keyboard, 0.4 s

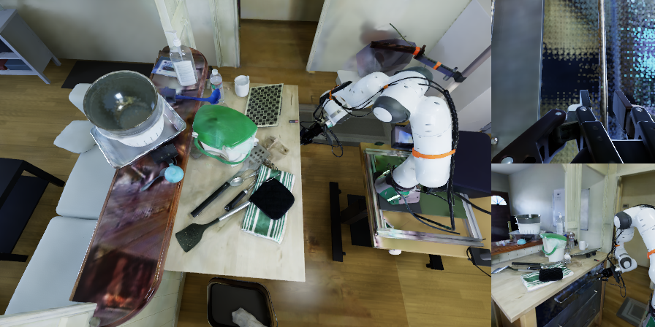R 292 1132 700, -79 43 -44, -50 -87 4, 30. Camera 1014, 0 89 45, 100 0 0

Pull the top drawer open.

-
